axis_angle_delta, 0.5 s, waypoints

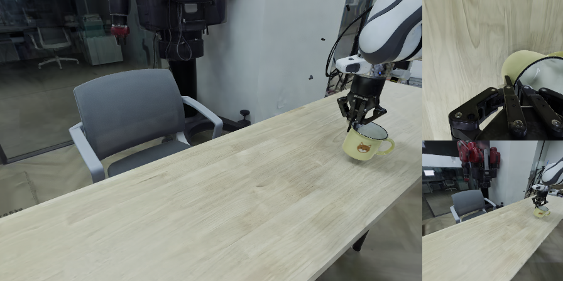R 563 -342 90, 1 1 -100, -100 5 -1, 9. Camera 289 396 448, 69 -52 -50, -61 -79 -2

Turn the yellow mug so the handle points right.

position: 0.7 0.9 -0.4; rotation: -0.04 0.05 1.00 52.8; gripper: 0.0
